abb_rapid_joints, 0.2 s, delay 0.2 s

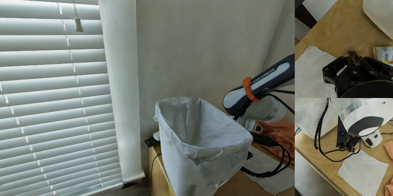R joints -11 32 3 -114 18 127 29, 528 -20 20, -25 31 -92, 78 63 0, 13. Camera 256 429 506, 88 -27 -39, -29 -96 -1
MoveAbsJ [-11.1,32.0,3.1,-113.7,17.9,127.3,28.7], vmax, fine, tool0;
g_MoveTo 12.8;

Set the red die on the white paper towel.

MoveAbsJ [-12.7,26.9,1.9,-114.9,16.9,122.9,27.8], vmax, fine, tool0;
g_MoveTo 0.0;
